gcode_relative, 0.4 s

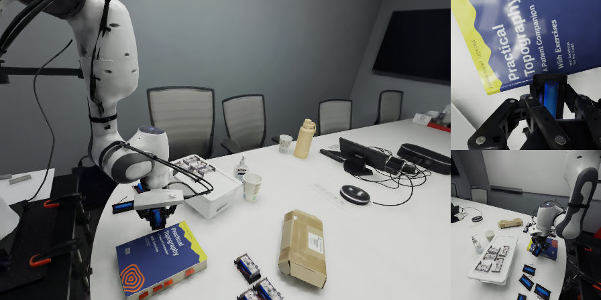R 411 -23 83, 0 0 -100, -98 21 0, 43. Camera 293 -611 664, 47 76 -45, 87 -49 8

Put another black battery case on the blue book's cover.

G91 G1 X15.2 Y-50.7 Z-1.1 A0.1 B-0.3 C-0.1 S2.4
